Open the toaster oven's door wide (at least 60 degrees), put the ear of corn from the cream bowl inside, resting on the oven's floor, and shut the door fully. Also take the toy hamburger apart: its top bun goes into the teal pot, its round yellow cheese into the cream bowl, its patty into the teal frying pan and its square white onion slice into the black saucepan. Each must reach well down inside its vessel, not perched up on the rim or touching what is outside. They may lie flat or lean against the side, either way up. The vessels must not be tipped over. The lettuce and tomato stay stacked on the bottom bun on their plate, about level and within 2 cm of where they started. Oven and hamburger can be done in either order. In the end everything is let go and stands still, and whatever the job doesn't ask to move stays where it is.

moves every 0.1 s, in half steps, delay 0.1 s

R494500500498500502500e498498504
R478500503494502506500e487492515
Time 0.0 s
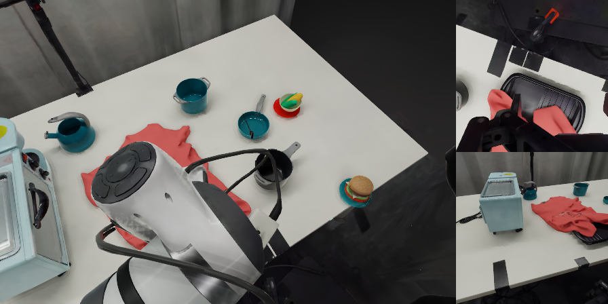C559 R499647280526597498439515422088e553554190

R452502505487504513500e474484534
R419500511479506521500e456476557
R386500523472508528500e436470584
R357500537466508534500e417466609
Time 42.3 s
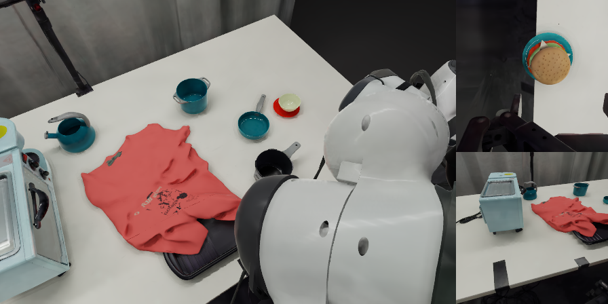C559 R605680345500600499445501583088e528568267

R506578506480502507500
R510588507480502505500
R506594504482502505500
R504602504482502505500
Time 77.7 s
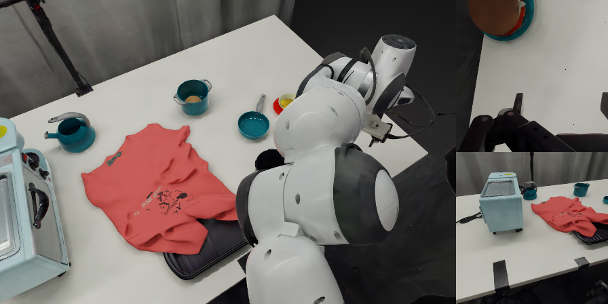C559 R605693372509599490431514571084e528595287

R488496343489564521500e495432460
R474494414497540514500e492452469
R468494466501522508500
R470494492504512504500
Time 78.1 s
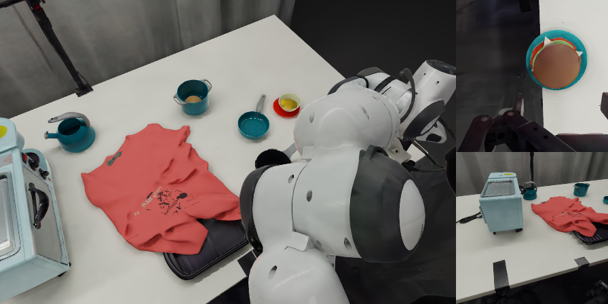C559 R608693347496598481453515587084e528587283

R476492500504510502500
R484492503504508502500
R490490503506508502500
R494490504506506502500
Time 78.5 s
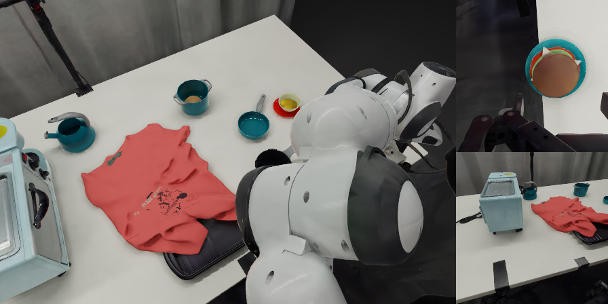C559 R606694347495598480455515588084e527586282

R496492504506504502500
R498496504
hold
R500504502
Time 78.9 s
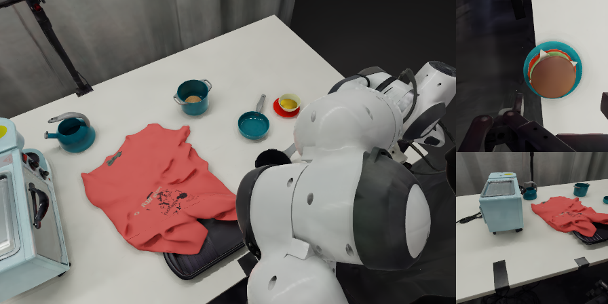C559 R605692347493598483456513589084e527584281

R502506502
R504504502
R504504502
R504502502
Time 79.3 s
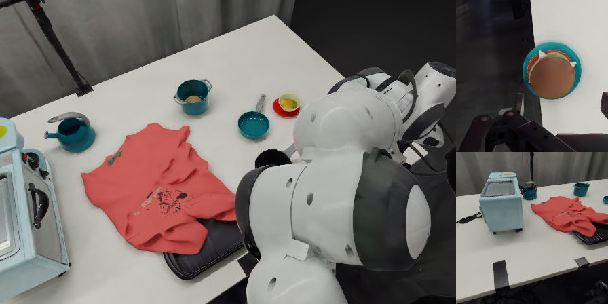C559 R604692347494598483457512589084e527584281

R504502502
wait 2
R500532496
R499562492498500500500
R499572490
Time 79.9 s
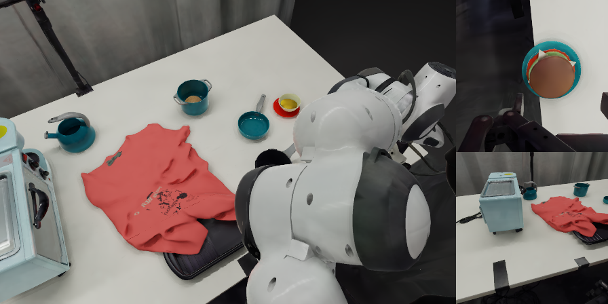C559 R605692347494598484457512589084e527584281

R501586488
R505592488
R507580488
R509566491
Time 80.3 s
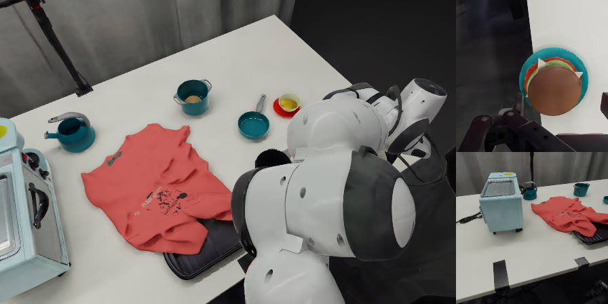C559 R603703345494598483458513590084e526587283

R510542495
R510524501
R508512503
R508508505
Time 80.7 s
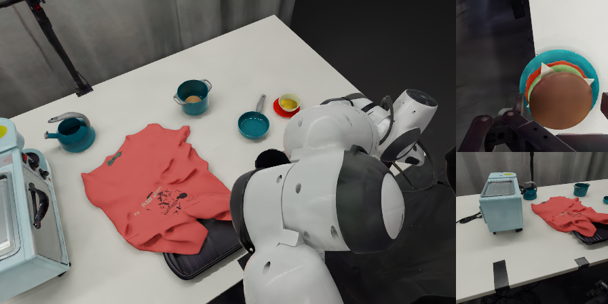C559 R603710343495598482458514590084e526591285

R508508503
R506508502
R506508502500496504469
R504506504500498502469
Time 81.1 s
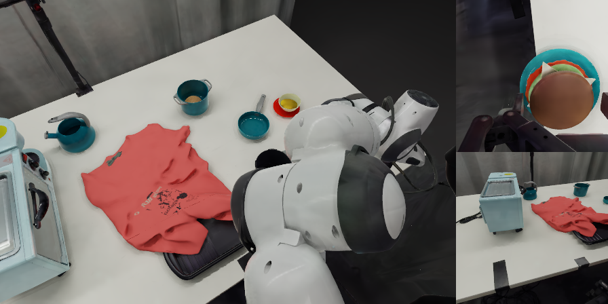C559 R603710343494598482457513589082e526591285

R504502506500498502473
R502500506500500500483
R500502502500500500491
R498502500498500500491
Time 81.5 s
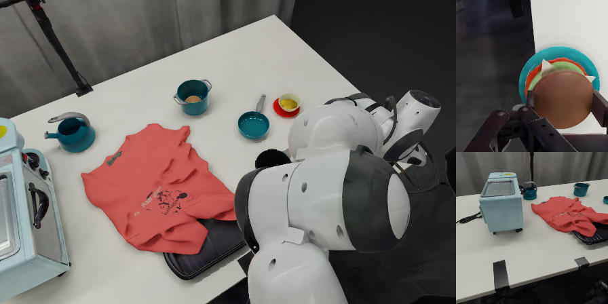C559 R604711344494598483457512589063e527591285

R498502498498500500491
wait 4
R500484500
R500466502
R500428500
R504392496
R501362492
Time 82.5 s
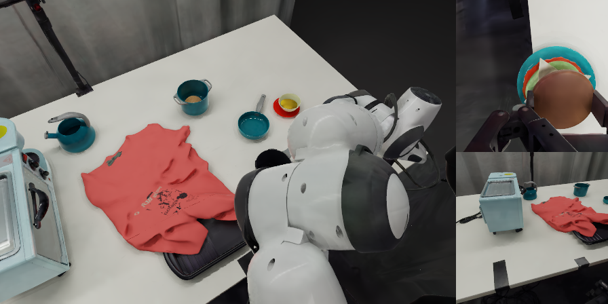C559 R604708345493598483456513589063e527591285

R493346489
R487380487
R485420487
R487458483
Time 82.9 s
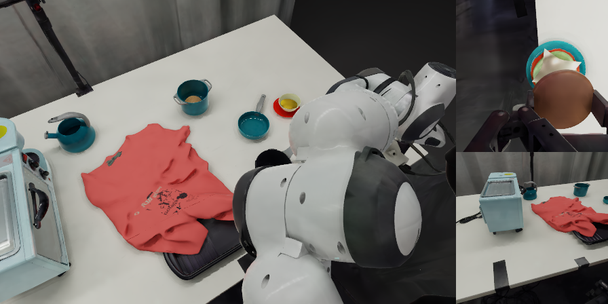C559 R605691346494598483455513588063e526585281

R489480481
R491486481
R491486481
R491486485
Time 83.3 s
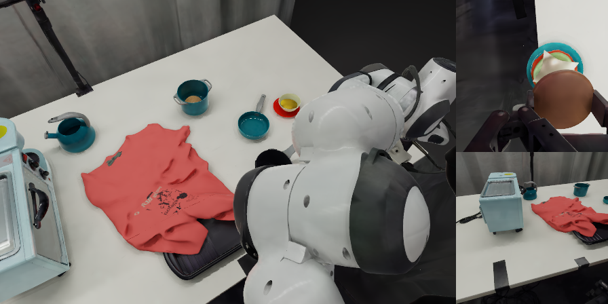C559 R605689346494598483455513588063e526583280

R491486489
R494488494
R498492498
R500496500
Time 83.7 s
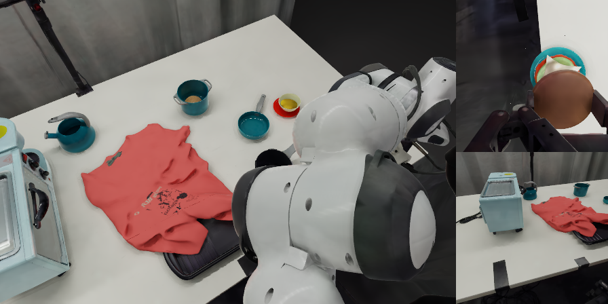C559 R604687344493598482456514589063e526581279

hold
R504502502
R504504502
R504504502
R504504502
R504504502
R506504502
R506504502
R506504502
R504504502
R504504500
R504504500
hold
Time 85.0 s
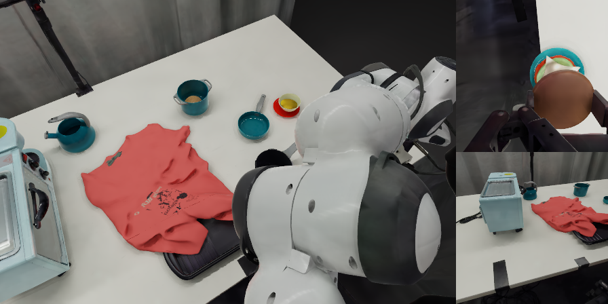C559 R604687344493598483457513589063e526580278

hold
hold
hold
hold
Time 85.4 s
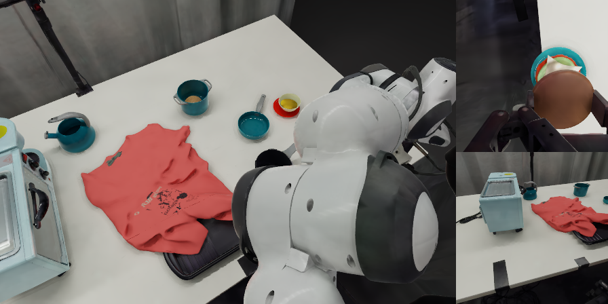C559 R604687344494598482457513589063e525581278

hold
R493498518e500504502
R472496556504494496490e493514510
R439498610507488492490e483530519
R391502669509482491490e474550530
R342512710511478489490e465572540
R375516662509484491490e474564536
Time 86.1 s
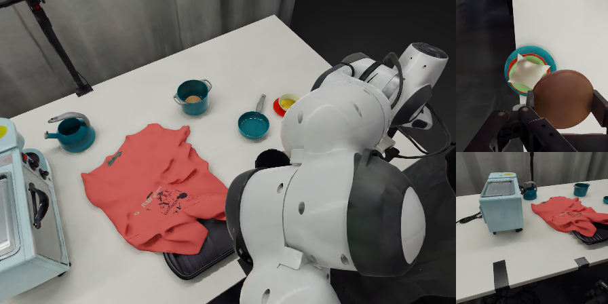C559 R594686359498599486451511586063e523583280

R349526666509482493490e471576540
R318534671510478497490e473586540
R270536681514476501490e475594540
R321530633510482503490e482576533
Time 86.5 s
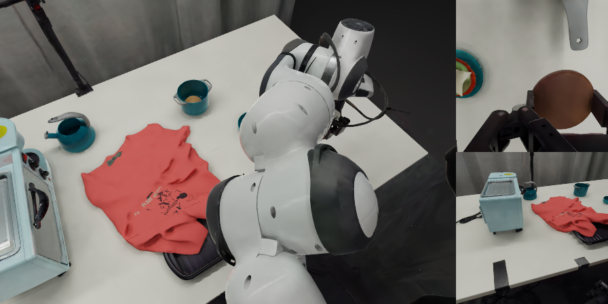C559 R568688384504600492441509581063e517592284

R312534612510484505490e482578529
R320532592510486507490e488574527
R324528581507488511490e492570524
R360522559505490510490e497558520
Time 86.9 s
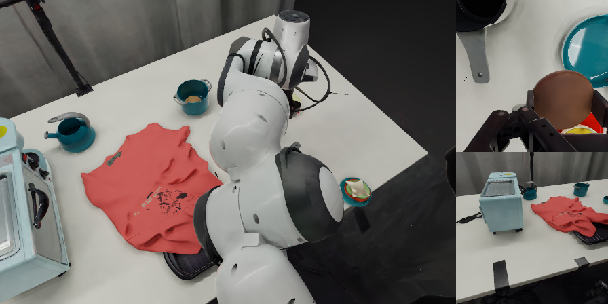C559 R538692401504600498433504574063e513601287

R418516535501494508490e503542516
R465512516500498506490
R490506505498502506490
R496504502497502508490
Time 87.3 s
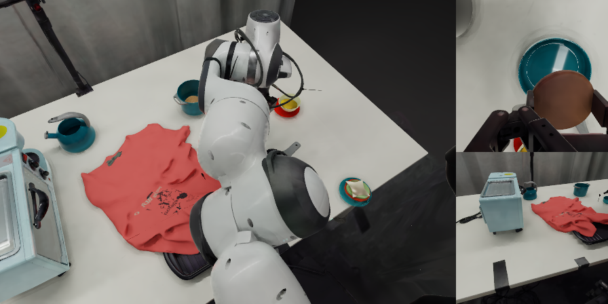C559 R525694406503600501430502571063e511606288

R496502502497502508490
R494502502497502508490
R494504500496502506490
R494504500
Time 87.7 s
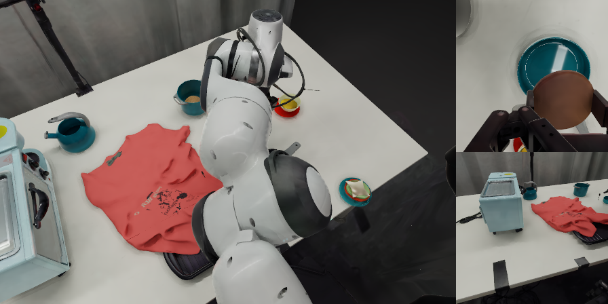C559 R525694407502600501431500572063e511607288

R494504500
R496502500
R496502500
hold
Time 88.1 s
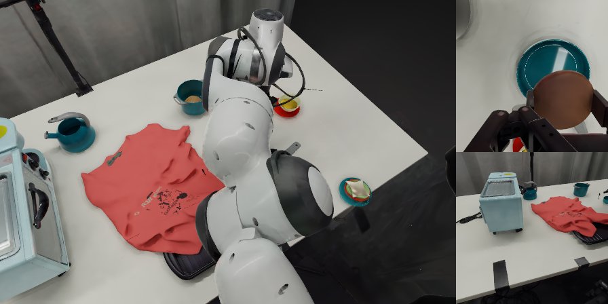C559 R524694407500600500431501572063e513608289

hold
hold
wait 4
R500528498
R502558500
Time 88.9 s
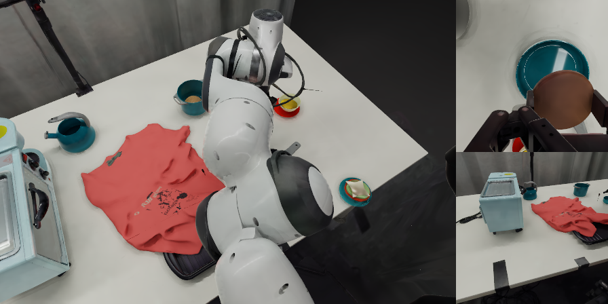C559 R524694407500600499431501572063e513609289

R504580500
R508598505
R507604511
R505584512506498498490
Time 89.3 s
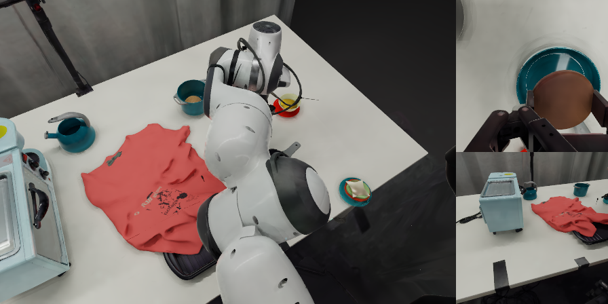C559 R524705405499600497432502573063e513612290

R505570514506498498490
R503560514506498498490
R503538516506498498490
R503522516506498498490
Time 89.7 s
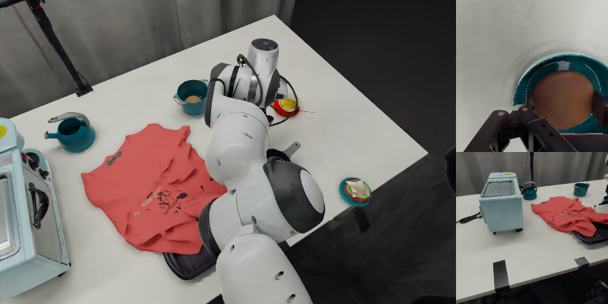C559 R524715405500600497432502573063e513618291

R503510516506498498490
R503502516506498500490
R503502514506498500514
R503504510504498500509
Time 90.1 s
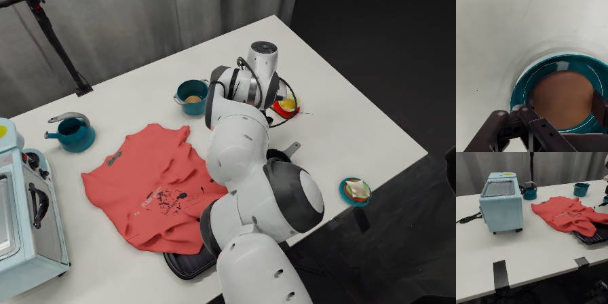C559 R524717406500600498432501573063e513619292

R502506506504498498509
R502504502
hold
hold
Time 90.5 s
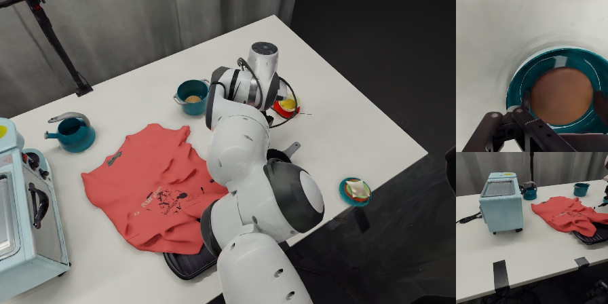C559 R525718407500600500432500573071e514620292

R498500496
R498498496
R498498496
R500498496
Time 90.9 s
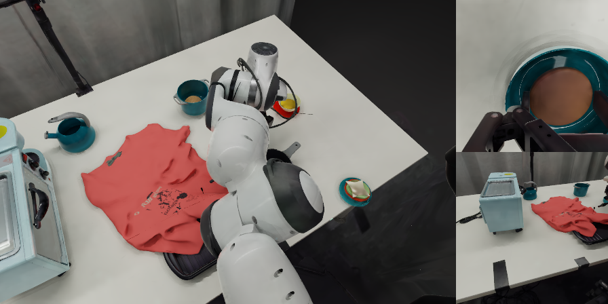C559 R525718407500600500431500572071e513620292

R502498496
R502498496
R504468496
R502438496
R502394496
R499360492
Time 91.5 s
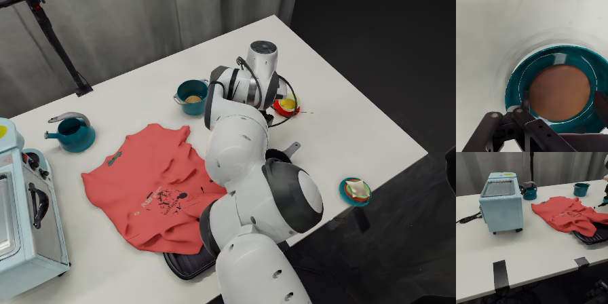C559 R525715408501600502431499572071e513619291

R499384484494500502500
R501422478492500501500
R506466474492500499500
R508492476492500497500
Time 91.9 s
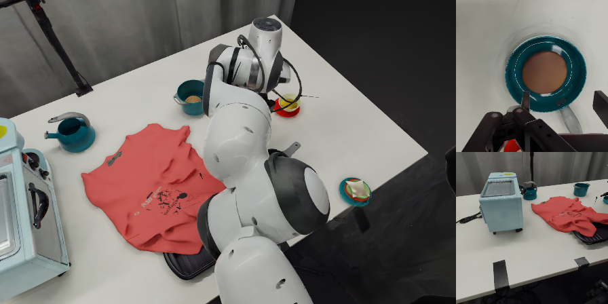C559 R524699410499600503431497572071e513612290

R507502478492500497500
R505498480492500497500
R503494486494500498500
R503492492
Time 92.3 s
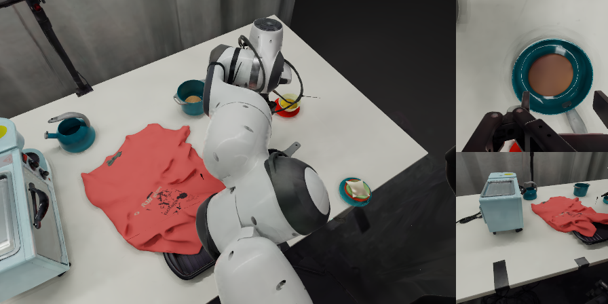C559 R525700408500600501431499572071e512611290

R500490496
R498492498
R498494500
hold
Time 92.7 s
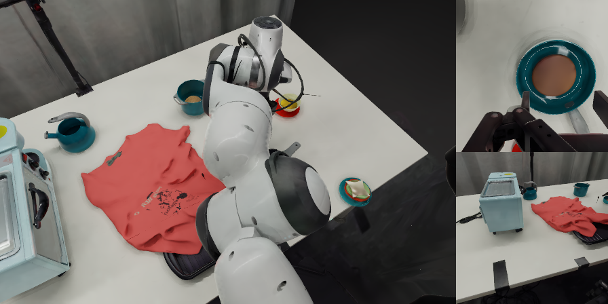C559 R525699407500600500430501572071e512610290

hold
hold
hold
hold
hold
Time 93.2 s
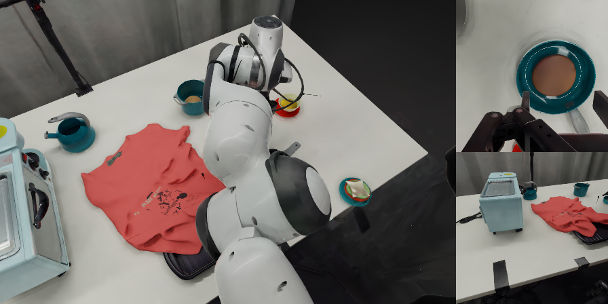C559 R525699407500600499431501572071e513610289

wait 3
R516498499500502500500e504496500
R559490492500510498500e510480499
R618480474500522498500e522460495
R682470450498534496500e535434488
